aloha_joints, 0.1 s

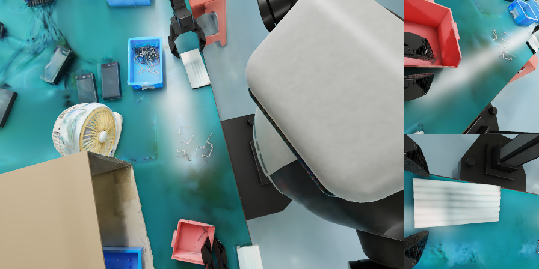R joints 22 -52 -13 -61 10 -48 78, 164 -479 6, -6 50 -86, 100 8 -2, 89. L joints 10 49 -11 -78 -13 -52 -60, 252 231 35, -2 -76 -65, -85 36 -39, 20. Camera 237 34 872, -5 -20 -98, -97 23 0
[0.173, 0.849, -0.197, -1.360, -0.218, -0.905, -1.041, 0.21, 0.390, -0.910, -0.221, -1.064, 0.178, -0.836, 1.364, 0.96]

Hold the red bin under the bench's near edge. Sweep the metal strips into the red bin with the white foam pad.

[0.174, 0.851, -0.196, -1.361, -0.216, -0.905, -1.041, 0.17, 0.390, -0.910, -0.222, -1.064, 0.178, -0.836, 1.364, 0.95]
